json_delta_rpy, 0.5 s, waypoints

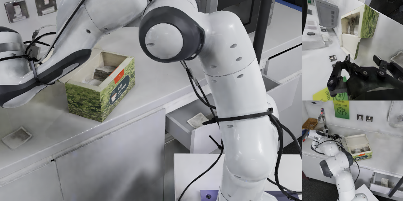R 289 598 182, 77 -22 -60, -58 17 -80, 87. Camera -651 217 784, 81 2 -59, 3 -100 0

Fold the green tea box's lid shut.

{"arm": {"position": {"x": 6.4, "y": 4.9, "z": 0.5}, "rotation": {"roll": -0.6, "pitch": -2.0, "yaw": -0.5}, "grip": 1.00}}
